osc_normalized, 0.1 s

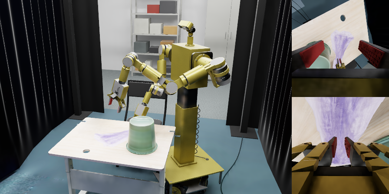R 455 4 31, 49 17 -86, -32 95 1, 20. L 645 205 310, 21 -29 -93, 45 -82 36, 81. Camera 978 1745 959, -32 -88 -34, -94 34 0

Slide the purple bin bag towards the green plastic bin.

[-0.002, 0.011, 0.006, -0.002, -0.004, 0.003, 1.00, 0.000, 0.000, 0.000, 0.000, 0.000, 0.000, -0.99]
